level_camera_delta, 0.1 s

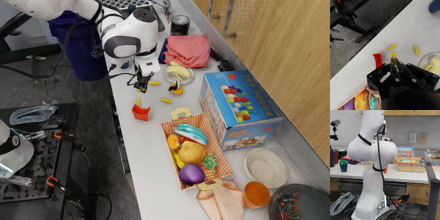R -90 679 652, -9 99 8, 40 -3 92, 12. Camera 800, 0 78 62, 100 0 0

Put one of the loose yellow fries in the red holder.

R497489469494491489488
